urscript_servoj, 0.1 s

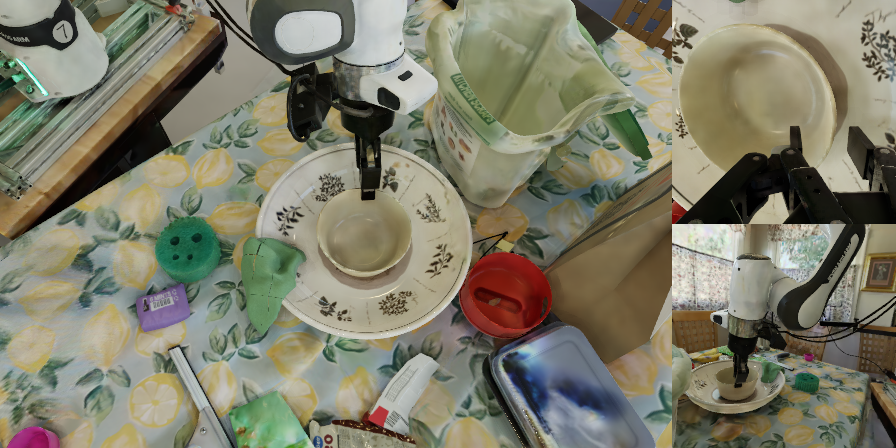R joints -5 27 9 -120 -43 152 8, 614 21 94, 19 -24 -95, -49 82 -31, 40. Camera 748 -330 702, -21 39 -89, 88 48 0
servoj([-0.0835, 0.4770, 0.1545, -2.0902, -0.7425, 2.6492, 0.1397])
rq_move(139)

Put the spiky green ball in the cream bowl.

servoj([-0.0780, 0.3474, 0.2132, -2.1797, -0.5973, 2.5513, 0.2144])
rq_move(118)
